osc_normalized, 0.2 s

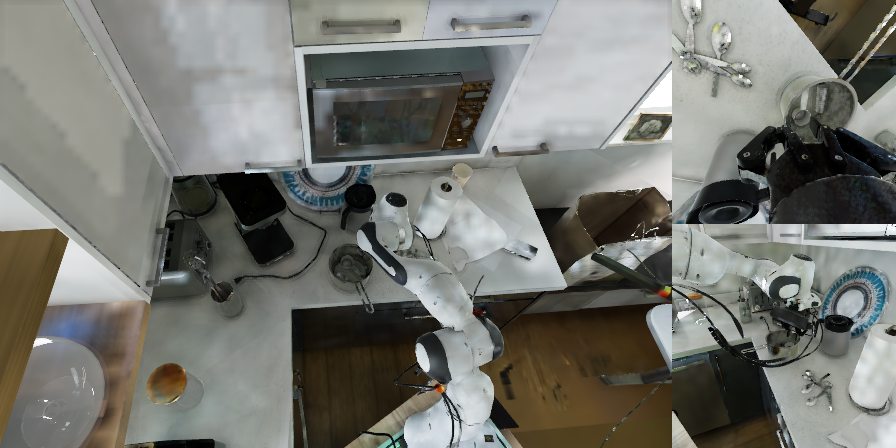R 643 -153 140, 9 20 -98, -19 97 18, 40. Camera 115 309 1439, 45 -28 -85, -53 -85 0

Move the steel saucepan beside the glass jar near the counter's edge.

[0.006, -0.044, -0.003, -0.024, 0.002, 0.001, 0.07]
